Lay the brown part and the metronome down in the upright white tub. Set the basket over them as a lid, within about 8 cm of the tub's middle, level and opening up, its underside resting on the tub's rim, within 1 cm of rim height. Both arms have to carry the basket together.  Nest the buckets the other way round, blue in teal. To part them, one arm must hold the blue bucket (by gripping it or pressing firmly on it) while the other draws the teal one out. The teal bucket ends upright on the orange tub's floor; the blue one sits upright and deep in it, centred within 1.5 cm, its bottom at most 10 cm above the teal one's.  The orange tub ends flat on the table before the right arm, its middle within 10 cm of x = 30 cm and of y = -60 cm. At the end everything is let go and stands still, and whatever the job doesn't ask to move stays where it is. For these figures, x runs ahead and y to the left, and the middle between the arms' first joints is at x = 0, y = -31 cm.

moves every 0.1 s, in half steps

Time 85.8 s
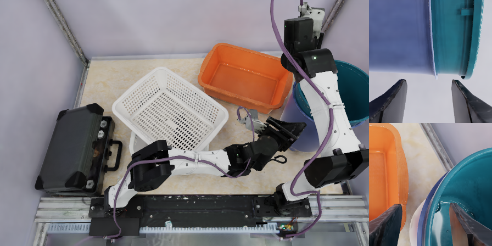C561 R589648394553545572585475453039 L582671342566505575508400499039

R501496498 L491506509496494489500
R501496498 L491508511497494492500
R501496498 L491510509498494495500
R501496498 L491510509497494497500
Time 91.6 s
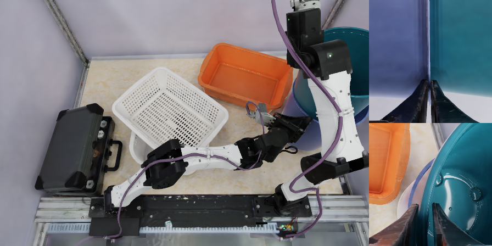C561 R581636383540551576590465476010 L591671350565501576501400501002

R481428450502482461490 L500500496
R482420443507482461490 L502500496
R487428446508484462490 L502500496
R490416439513484462490
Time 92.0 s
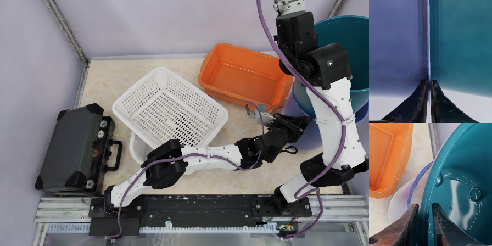C561 R573629378535545582588455487010 L591671350565501576501400500002

R495408434517484462490
R503418444516490465490
R502414446518488464490
R504412447520488461490
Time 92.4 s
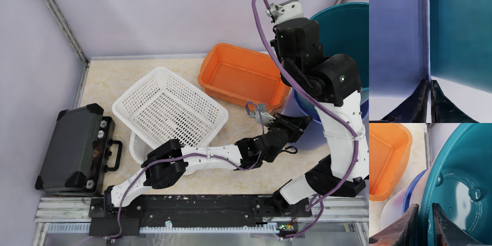C561 R568620371528536589585448495010 L591671350565501576501400500002

R492404450522482457490
R483394455527480460490
R480396471530482463490
R475402482528484467490
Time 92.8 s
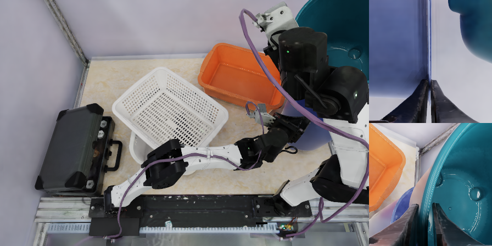C561 R561609365516524596578437503010 L591671350565501576501400500002

R465418500524484471490
R450434513519482473490
R436452530514480478490
R423466544511478481490
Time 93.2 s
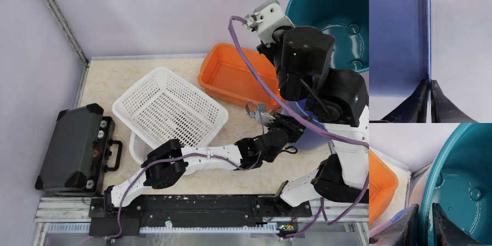C561 R554602366508515599573432504010 L591671350565501576501400500002

R422478546509478484490
R419488553505474489490
R422494557504474491490
R429498556503476493490
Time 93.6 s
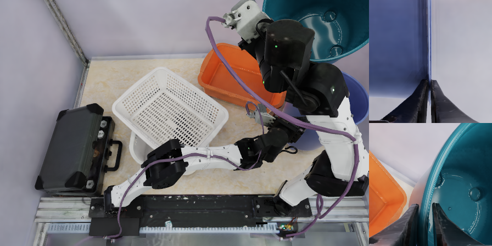C561 R544603373498515599570430512010 L591671350565501576501400500002

R434510563501476494490
R439516567499476497490
R452512557501480498490
R457528562496482498490
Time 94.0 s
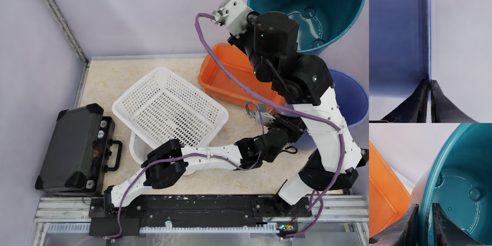C561 R538608381490519598569430521010 L591671350565501576501400500002

R456544563492482499490
R463542562491484500490
R471550564490484502490
R475554561487484505490
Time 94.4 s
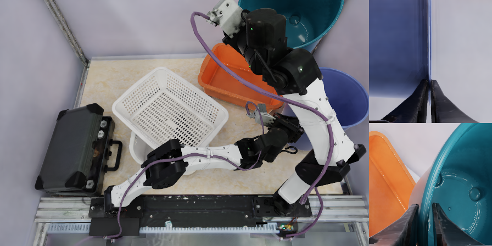C561 R535616387485526595568432529010 L591671350565501576501400500002

R481552557489484506490
R487550553490486508490
R490554551489484506490
R491548549490484507490
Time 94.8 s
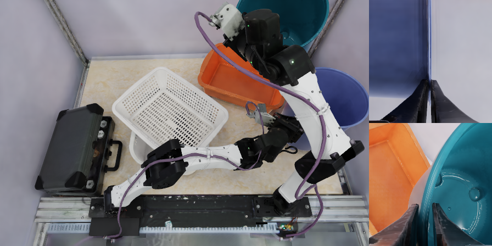C561 R536629394481539590568439541010 L591671350565501576501400501002

R489520539499488506490
R489510534504488506490
R487506534506490505490
R491506535506490505490
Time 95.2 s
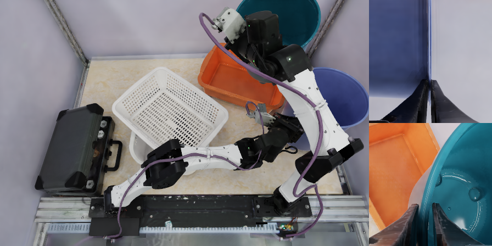C561 R537639397476547585567445549010 L591671350565501576501400501002

R496496533508494506490
R497486531511494505490
R496482529513494506490
R493482530514494504490
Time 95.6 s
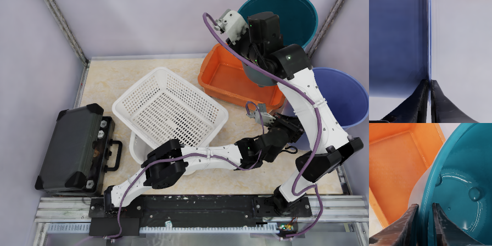C561 R538642398474549583568448552010 L591671350565501576501400501002

R496484529512494503490
R497480527514496504490
R497476527514496504490
R495474526514496502490
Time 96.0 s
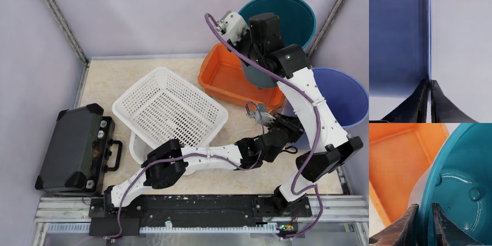C561 R538645399472551582568450554010 L591671350565501576501400501002

R494468524517496501490
R494466524517498501490
R494466524517498501490
R494464524517498501490
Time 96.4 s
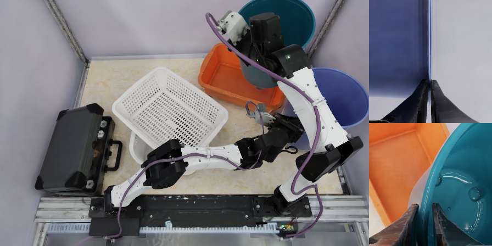C561 R538645400472550582568450554010 L591671350565501576501400501002

R495466522515498500490
R496470518513498499490
R498476514512498499490
R500478509509500500490
